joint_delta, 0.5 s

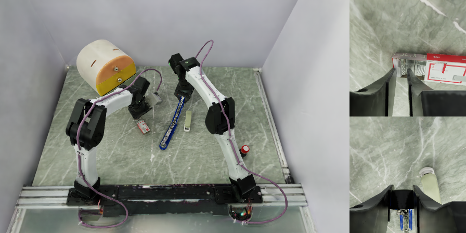R joints 28 145 145 -82 13 52, 444 -85 88, 24 -13 -96, -44 -90 2, 27. L joints -26 116 82 -40 -1 33, 380 146 27, 26 -12 -96, -83 -53 -16, 15. Camera -186 4 948, 52 -4 -85, -2 -100 4

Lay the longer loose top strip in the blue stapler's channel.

R500500500500500500495 L500512499502499501501
